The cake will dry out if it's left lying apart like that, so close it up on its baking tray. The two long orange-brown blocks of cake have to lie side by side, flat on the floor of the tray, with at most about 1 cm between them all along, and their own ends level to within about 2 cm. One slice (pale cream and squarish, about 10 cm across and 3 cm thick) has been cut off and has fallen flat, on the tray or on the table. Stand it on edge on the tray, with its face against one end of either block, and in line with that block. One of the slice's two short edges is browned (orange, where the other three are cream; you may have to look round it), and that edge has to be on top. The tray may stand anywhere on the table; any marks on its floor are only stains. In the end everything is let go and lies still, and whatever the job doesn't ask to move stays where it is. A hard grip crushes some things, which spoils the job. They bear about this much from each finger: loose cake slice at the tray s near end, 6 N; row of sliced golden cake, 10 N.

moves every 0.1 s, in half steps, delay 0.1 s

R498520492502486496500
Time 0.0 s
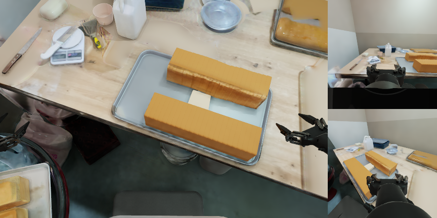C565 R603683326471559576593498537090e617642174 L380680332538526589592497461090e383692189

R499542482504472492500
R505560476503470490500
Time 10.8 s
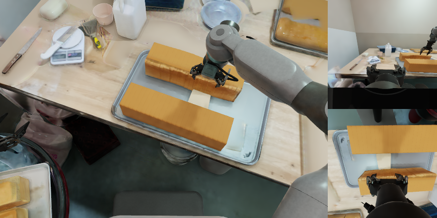C565 R541708375503598520407496538090e590607287 L380680332538526589592497461090e383692189

R502548500498494492500
R502540500
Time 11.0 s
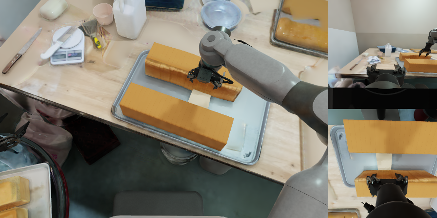C565 R541714375506598520406499534090e588609289 L380680332538526589592497461090e383692189

R502536506
R504540502
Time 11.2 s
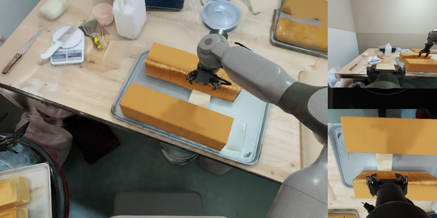C565 R541717375507598520406500533090e587610290 L380680332538526589592497461090e383692189

R502524500
R502518500
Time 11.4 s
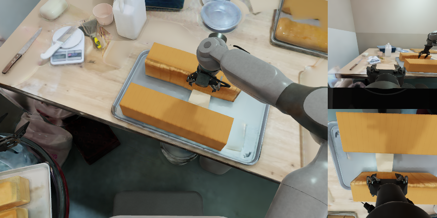C565 R541720375507598519406500533090e587612291 L380680332538526589592497461090e383692189

R502518502
R502520500
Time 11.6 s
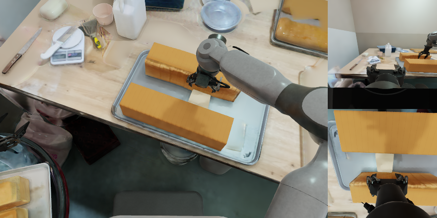C565 R541722376507598519406500533090e586612291 L380680332538526589592497461090e383692189

R502518500
R502516502
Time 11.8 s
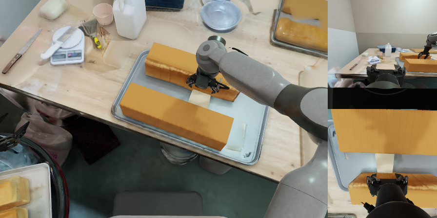C565 R541724376507598519406500533090e586613292 L380680332538526589592497461090e383692189

R502518502
R502518502
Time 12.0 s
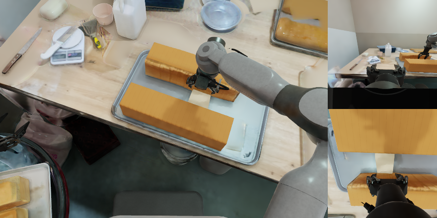C565 R541725376507598519406500533090e586614292 L380680332538526589592497461090e383692189

R502510500
R502504500
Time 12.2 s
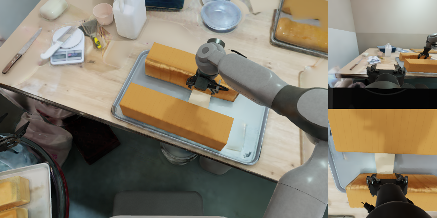C565 R541726376507598519406500533090e586615292 L380680332538526589592497461090e383692189

hold
hold
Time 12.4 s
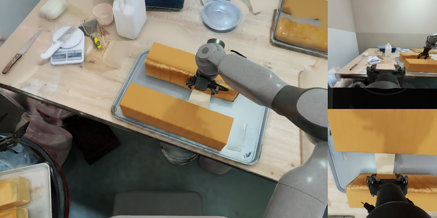C565 R541727376507598519406500534090e586615292 L380680332538526589592497461090e383692189

R504506500
R506512496
R506512494
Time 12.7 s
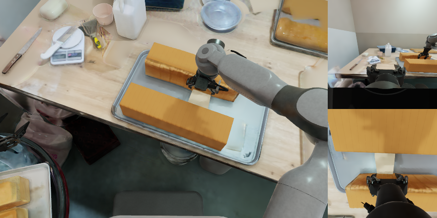C565 R541727376507598520406500534090e586615292 L380680332538526589592497461090e383692189

R504512496
R502514498
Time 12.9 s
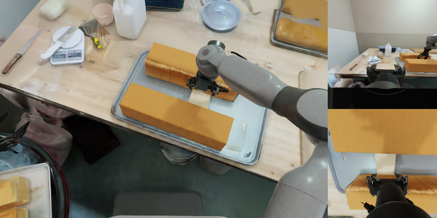C565 R542728375507598519406500534090e586615292 L380680332538526589592497461090e383692189

R502510498
R502510498
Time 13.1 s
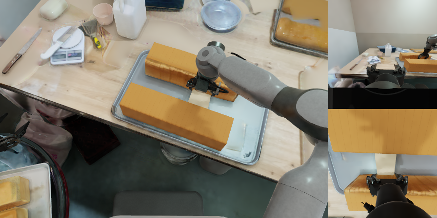C565 R542729375507598519406500534090e586616292 L380680332538526589592497461090e383692189

R500512500
R500516496
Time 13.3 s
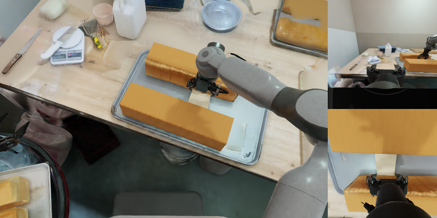C565 R542730375507598519406500534090e586616292 L380680332538526589592497461090e383692189

R498516494
R498510494
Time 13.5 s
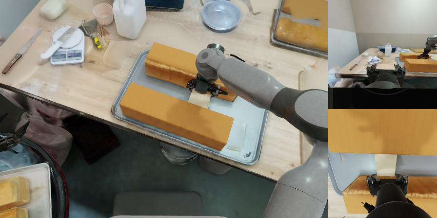C565 R542732375507598520406500534090e586617293 L380680332538526589592497461090e383692189

R498510492
R498512492
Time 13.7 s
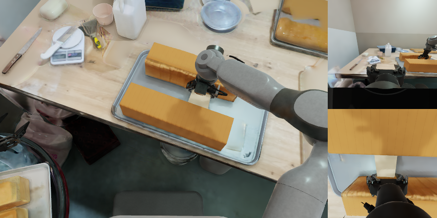C565 R542732375507598519406500534090e586617293 L380680332538526589592497461090e383692189

R500510494
R498508492
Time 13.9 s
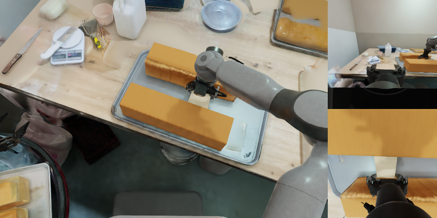C565 R541733374507598519406500534090e586618293 L380680332538526589592497461090e383692189

R497508490
R499506490
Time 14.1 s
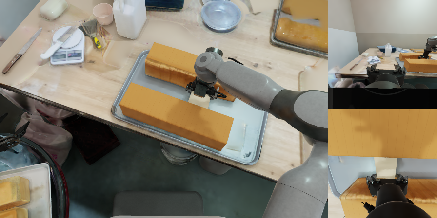C565 R541734373507598520406500534090e586618293 L380680332538526589592497461090e383692189

R499504490
R499504488
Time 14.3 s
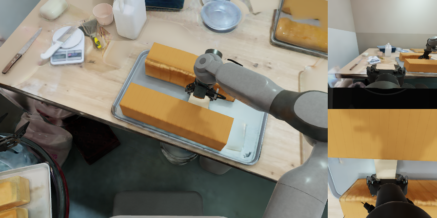C565 R541735372507598519406500534090e587618292 L380680332538526589592497461090e383692189

R499504490
R501502490
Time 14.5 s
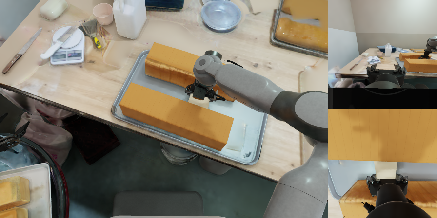C565 R540735371507598519406500534090e587618292 L380680332538526589592497461090e383692189

R499502488
R499500490
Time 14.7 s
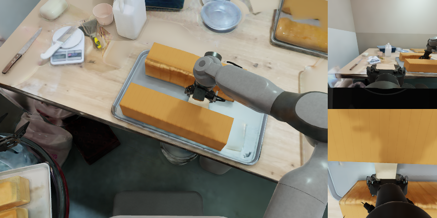C565 R540735370507598519406500534090e587618292 L380680332538526589592497461090e383692189

R500500496500498500491
R502498500500500500491
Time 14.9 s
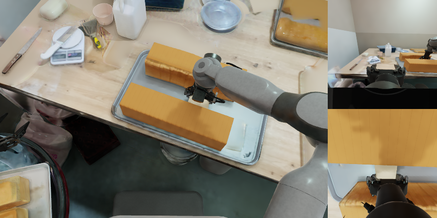C565 R540736369507598519406500533089e588618292 L380680332538526589592497461090e383692189

R502498500500500500494
hold
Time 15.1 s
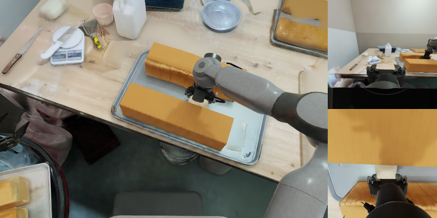C565 R540736369507598519406500533084e588618292 L380680332538526589592497461090e383692189

hold
hold
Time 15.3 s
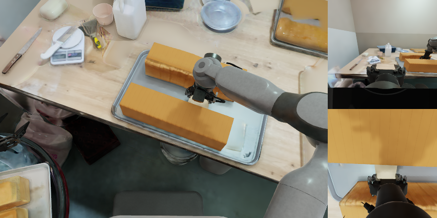C565 R540735369507598519406500533083e588618292 L380680332538526589592497461090e383692189

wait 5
R504490498 L528512506
R508478498 L553524513
R508470500 L573528516
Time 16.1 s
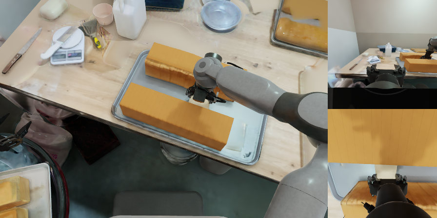C565 R541734369507598519406501533083e588617291 L382682332537527589592497462090e384693189

R504478502 L551516511e495488484
R510482499 L552516509e489480479
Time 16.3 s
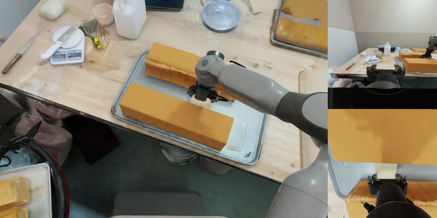C565 R542732369508598519406501533083e589616290 L389684334538526589592497462090e386694188

R518484493 L560528509
R529480492 L575530512
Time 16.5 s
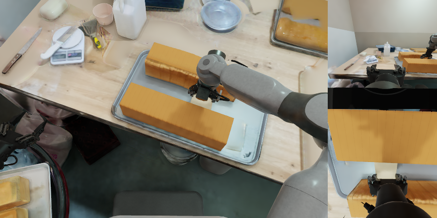C565 R543731368507598519406501533083e591615289 L393686335537527589592497462090e385693187

R520486495 L550516509
R529492492 L552514507e492488492
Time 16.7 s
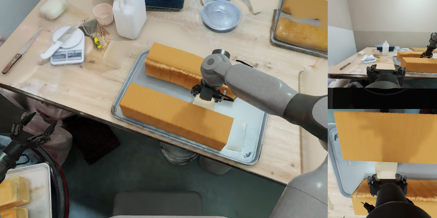C565 R546729368507598519406500533083e593614288 L399689336538527589592497462090e387694186

R539496484 L559520511e491486489
R551498481 L578530508
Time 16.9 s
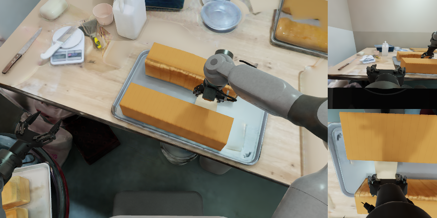C565 R549729366507598519406501533083e595614286 L404691338537526589593497462090e386693186

R535498486 L554518505
R533496486 L552514505
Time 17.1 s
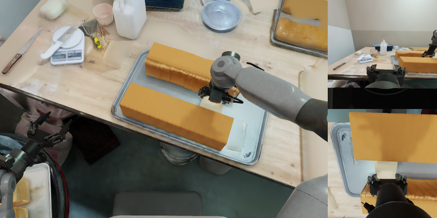C565 R553729365507598519406501533083e598614283 L410694338538527589592497462090e387693185

R539496484 L560518507e492496504
R551496481 L576522506498502498500e488494505
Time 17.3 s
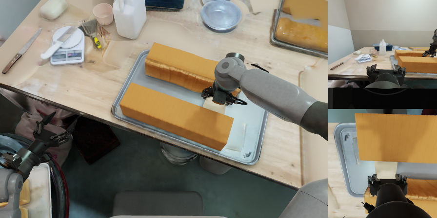C565 R557728363507598519406501533083e601614281 L415695339537527589593497462090e387694186

R535498488 L554518501
R533496488 L554514501494504500500
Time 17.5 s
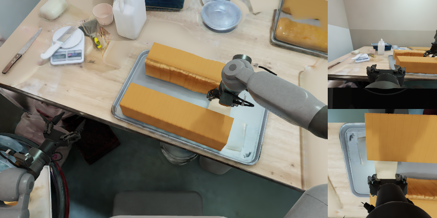C565 R562728361508598519406501533083e604614278 L421698340538527589592496462090e386693186

R537496484 L562518503492502500500
R549496481 L576518502492502500500e483500525
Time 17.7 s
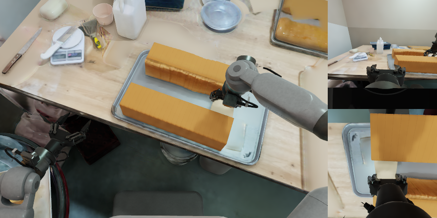C565 R565728360507598519406501533083e606614275 L426700340538530588592495462090e386694188

R535498486 L554512499494502500500e473488519
R533498488 L556512495492504500500
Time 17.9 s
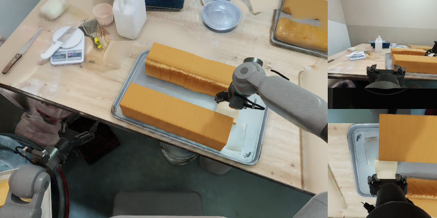C565 R569728358507598519406501533083e609614272 L433702340538532587592494462090e385694190

R539496484 L564516496490502499500
R549496481 L578514494490504497500e486504537
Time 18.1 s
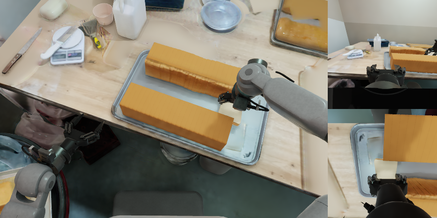C565 R573728356507598519406501533083e611614270 L438704340538535585592493462090e383694192

R533496488 L552506497494504498500e468488532
R531496488 L552510493492504502500
